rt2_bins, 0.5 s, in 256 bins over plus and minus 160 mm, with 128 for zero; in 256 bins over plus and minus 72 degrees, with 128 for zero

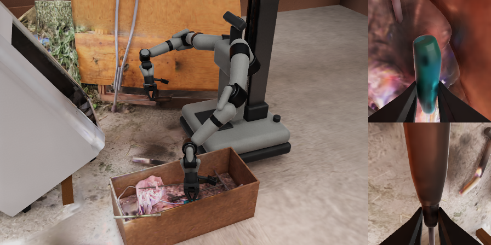R 348 -279 251, 2 35 -94, 10 93 35, 18. L 395 456 149, 10 38 -92, 37 84 39, 22. Camera 832 1478 1323, -30 -77 -56, -93 36 0

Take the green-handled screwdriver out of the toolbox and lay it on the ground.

0 128 128 128 128 128 128 255 107 76 206 109 126 149 255
